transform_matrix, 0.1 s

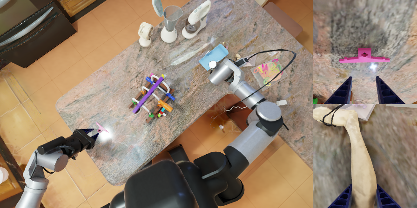R 350 -641 21, 6 -62 -78, -100 -8 -2, 32. L 366 221 61, 19 -37 -91, 89 45 0, 36. Camera 223 -84 960, 15 -7 -99, -43 -90 0
right matrix: 0.052 -0.997 0.062 0.350 -0.777 -0.079 -0.625 -0.641 0.628 -0.015 -0.778 0.021; gripper: 0.032
left matrix: -0.404 0.895 0.190 0.366 0.813 0.447 -0.374 0.221 -0.419 0.003 -0.908 0.061; gripper: 0.036

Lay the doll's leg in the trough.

right gripper: 0.000
left matrix: -0.403 0.896 0.188 0.366 0.814 0.445 -0.374 0.221 -0.419 0.002 -0.908 0.061; gripper: 0.035
